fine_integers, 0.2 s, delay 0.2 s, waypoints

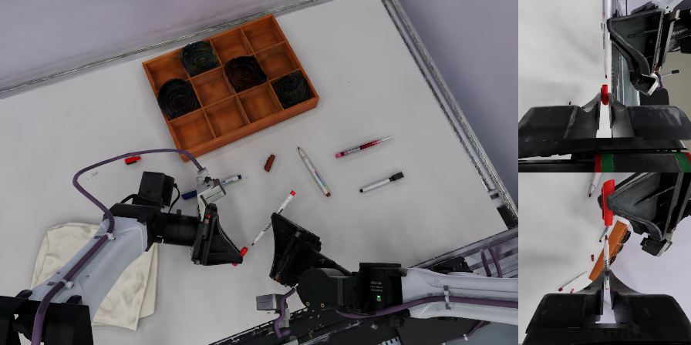R 222 -56 102, 70 47 -53, 29 49 82, 9. L 195 39 68, -41 -86 -31, -57 -3 82, 13. Camera 152 4 755, 26 -9 -96, -34 -94 0
22208,-5598,10217,8432,21943,10655,923,19530,3930,6804,16695,-8749,568,1338

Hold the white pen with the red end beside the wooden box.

22230,-5630,10233,8451,22001,10568,0,19668,2971,7122,16720,-8792,382,0
